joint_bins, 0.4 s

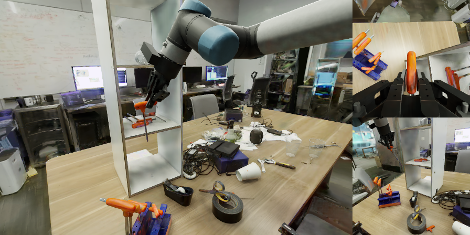R joints -185 -92 99 -125 -72 -83, 589 159 500, 46 27 -84, 89 -20 42, 16. Camera 90 410 613, 78 -56 -30, -59 -81 -1

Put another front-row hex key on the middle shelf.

127 133 118 126 127 116 0
